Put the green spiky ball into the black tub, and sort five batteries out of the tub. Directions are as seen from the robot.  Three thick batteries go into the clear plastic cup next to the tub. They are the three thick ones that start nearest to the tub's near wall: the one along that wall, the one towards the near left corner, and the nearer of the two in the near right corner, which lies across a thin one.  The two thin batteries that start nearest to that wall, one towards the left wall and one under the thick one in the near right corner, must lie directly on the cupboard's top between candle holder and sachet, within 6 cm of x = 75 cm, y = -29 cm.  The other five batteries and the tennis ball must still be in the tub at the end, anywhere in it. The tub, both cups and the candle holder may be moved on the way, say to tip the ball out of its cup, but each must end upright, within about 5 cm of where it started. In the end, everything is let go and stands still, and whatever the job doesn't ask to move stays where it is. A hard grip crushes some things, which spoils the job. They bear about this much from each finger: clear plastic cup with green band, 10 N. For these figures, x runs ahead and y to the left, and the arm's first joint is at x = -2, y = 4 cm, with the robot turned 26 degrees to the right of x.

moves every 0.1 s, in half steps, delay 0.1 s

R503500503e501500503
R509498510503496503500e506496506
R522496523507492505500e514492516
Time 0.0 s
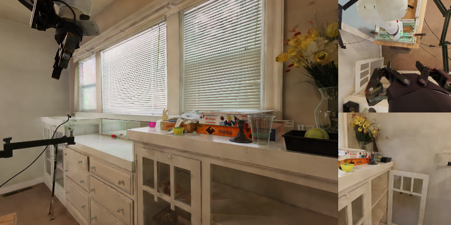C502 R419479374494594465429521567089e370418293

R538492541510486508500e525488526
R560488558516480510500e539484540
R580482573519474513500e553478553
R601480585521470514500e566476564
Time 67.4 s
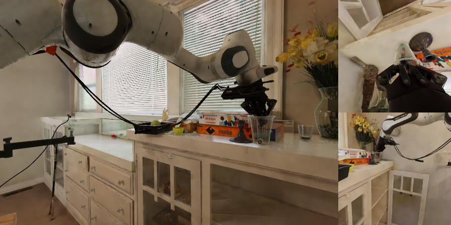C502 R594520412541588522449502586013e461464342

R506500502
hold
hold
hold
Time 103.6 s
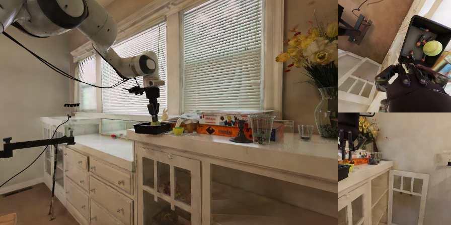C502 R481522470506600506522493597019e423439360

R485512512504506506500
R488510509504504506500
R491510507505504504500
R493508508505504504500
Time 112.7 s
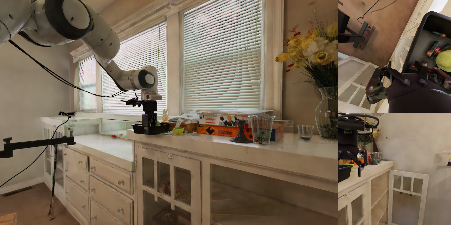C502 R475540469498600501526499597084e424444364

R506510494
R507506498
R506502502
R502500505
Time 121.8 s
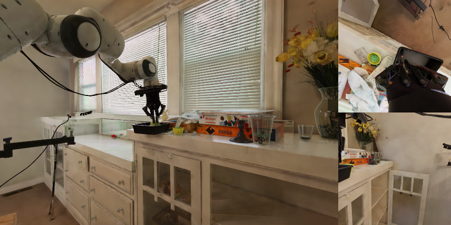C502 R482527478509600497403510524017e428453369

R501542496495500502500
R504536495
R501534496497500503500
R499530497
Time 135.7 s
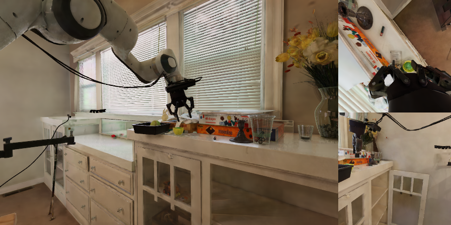C502 R518520463526596507405527483062e436446357

R425498549497458508500
R422498551497458508500
R420500552497456508500
R423500549497458508500
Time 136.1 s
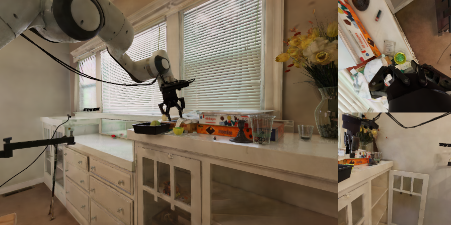C502 R507520470523597510410525465062e434446358

R420500550497458509500
R420500552497458509500
R425500549497460509500
R423502553496458511500
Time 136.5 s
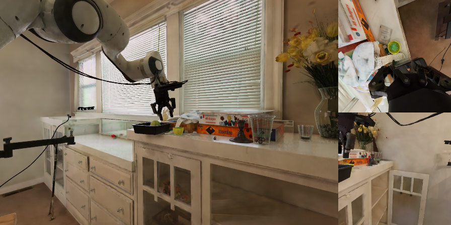C502 R496520476520597512416523450062e432446360

R422504557498458512500
R428504559498458512500
R426504563498458512500
R425504567497458514500
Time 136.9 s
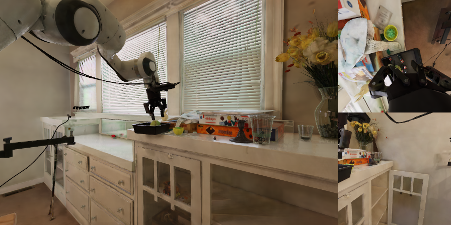C502 R483520483515598514428520433062e430447362

R429504566497460514500
R432506565499464515500
R440510559500468513500
R449512554500472513500
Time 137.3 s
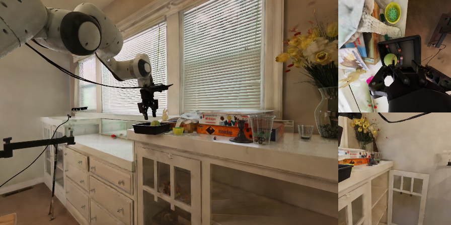C502 R473520490511599514439517423062e429450366

R460510547498476512500
R474508537498482510500
R481508534498486510500
R485512529498490510500
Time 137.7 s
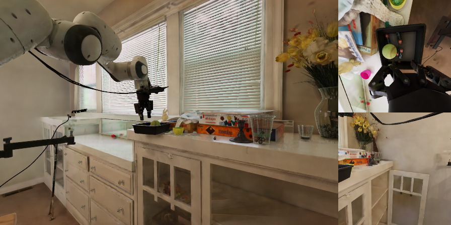C502 R466522495507599513446515417062e427455370

R487512525498492510500
R487514523499494508500
R489514524499494508500
R490512522499494508500
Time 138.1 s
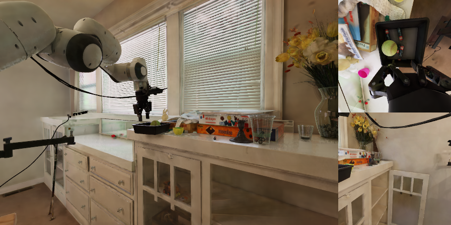C502 R463523497506599512447513416062e426460374

R491512520499494508500
R496510518500494506500
R500508513500494506500
R503506510501494504500
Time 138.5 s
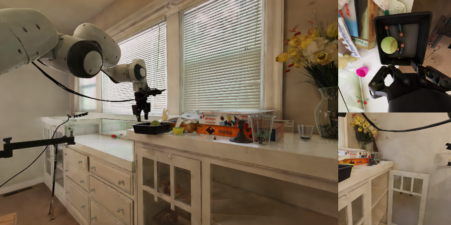C502 R461524499504599511448512416062e425462376

R506504506501494504500
R506502506501496504500
R506502506501496504500
R505498508
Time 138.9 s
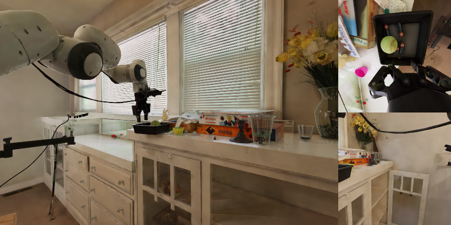C502 R461525498504599510449511415062e425464376

R507492511
R507484511
R504480508
R501484504
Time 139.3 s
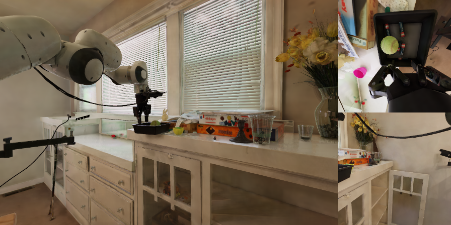C502 R462526499503599511450511414062e425467377

R497492501
R496498501
R496502499
R497502497
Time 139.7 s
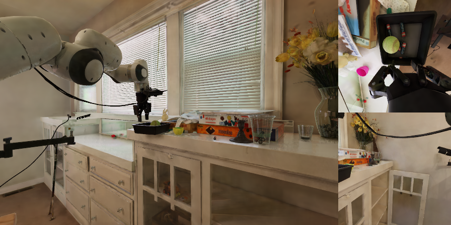C502 R462524500502599512449511415062e425467378

R499502497
hold
hold
hold
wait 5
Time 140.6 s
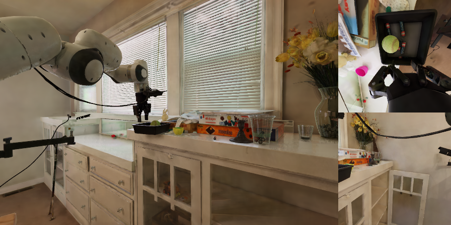C502 R461525500502599511449511414062e425467378

R503498499
R503498499
R504516495497498501500
R503536491495496502500
R503534491495496502500
R500542494495496502500
R498540495
R496536499497498503500
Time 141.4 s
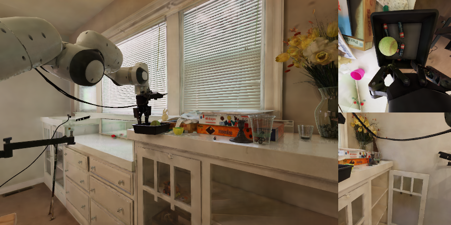C502 R461530498501600508450507414062e426468377

R497534501e500518506
R499528504
R499528504499498502500
R500522506e499520508
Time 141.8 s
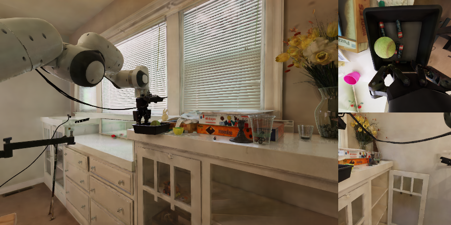C502 R461534497500600506450505414062e426468378

R500520506
R500520506499498502500
R499516508e499520508
R499516508
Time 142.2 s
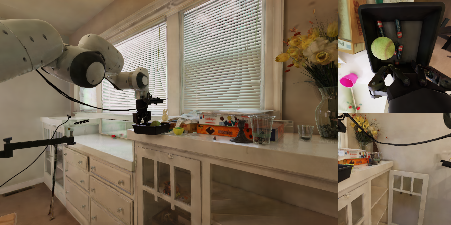C502 R461537496499600505450504414062e426469378

R499514508
R501510509
R501508509
R501506509
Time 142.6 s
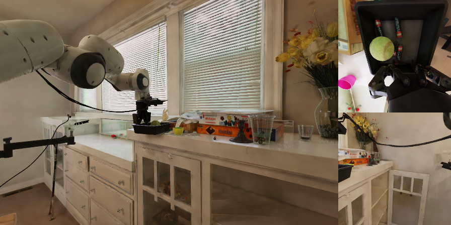C502 R460538496499600504450503414062e426469378

R501504509
R501504509
R501504509
R500504511
R500504511
R500502511
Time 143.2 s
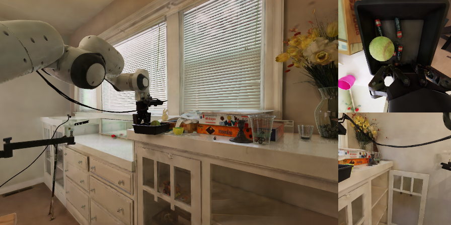C502 R461538496498600504451503413062e426470378

R499500508
R497498508
R499498504
hold
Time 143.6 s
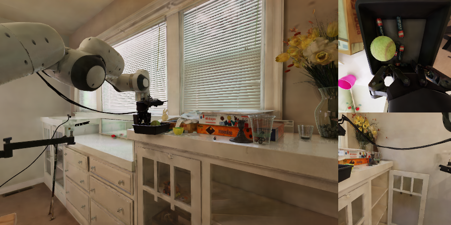C502 R461539497498600505451504413062e426471379

hold
hold
R501500498498500499460
R501500498498500499460
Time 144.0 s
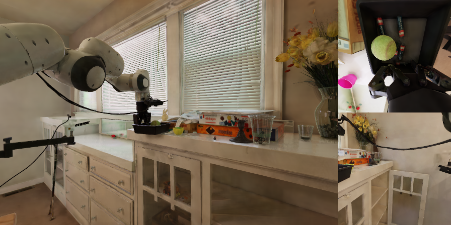C502 R461538497498600506451504413060e426472379

R499500497498500499460
R499500496498500499460
R500500494498500499460
R500500494498500499460
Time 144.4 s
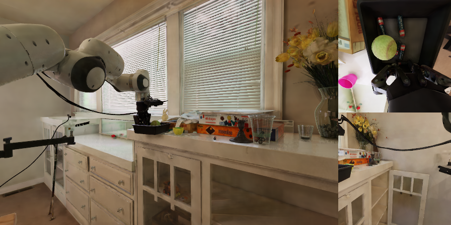C502 R461538498498600506451504413042e426472379

R500500494498500499460
R500500494
R500500494
R500500494
R500500494
R500500494
R499500496
R499500496
hold
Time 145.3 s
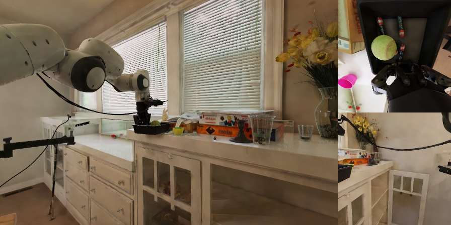C502 R460538497498600506451504413042e426472379

R507476486
R514454473
R523422459
R532396448
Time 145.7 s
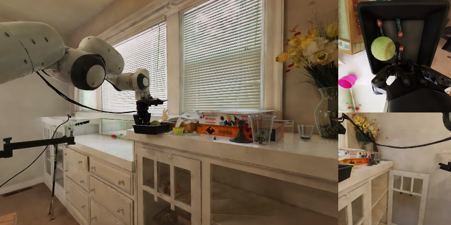C502 R462535495499600505450504413042e427468377

R546392436499500497490
R557400429497500497490
R569434433496500494490
R575466440496500492490
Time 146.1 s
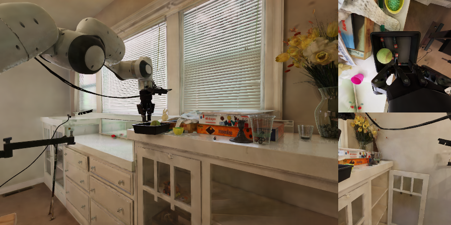C502 R471520486502600503450503414042e429459371

R578490447495500490490
R560500464497498490490
R563500467498498489490
R567496467497498486490
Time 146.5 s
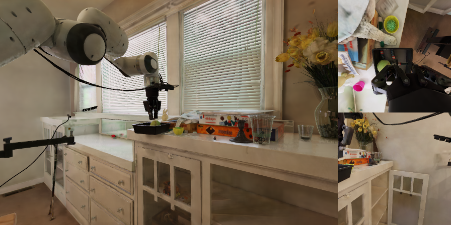C502 R480520479505600499449502414042e432455368

R581494463497500484490
R566492475500500487490
R569492474500500487490
R576492472500498487490
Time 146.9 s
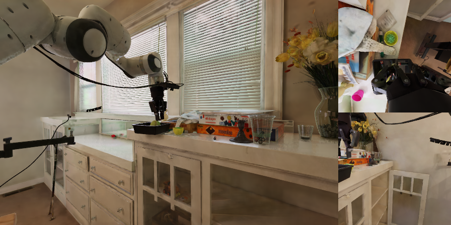C502 R491520472511599495449501414042e434454366

R586492467499498485490
R569492478500498487490
R570494476500498487490
R575492476501498485490
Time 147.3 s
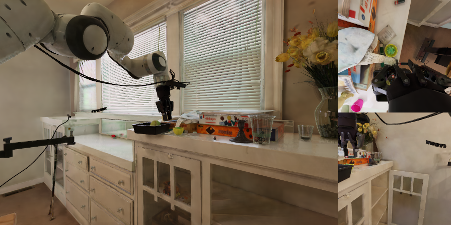C502 R501520466516598492449501414042e436454364

R585492471500498483490
R569492480501498485490
R569494478500498487490
R575494476499498485490
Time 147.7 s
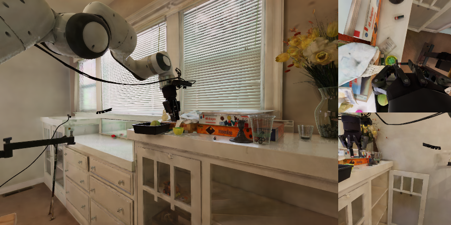C502 R511520460521597489448502414042e438454363

R585494471499498485490
R568494482500498487490
R573496481500498487490
R577496481501498485490
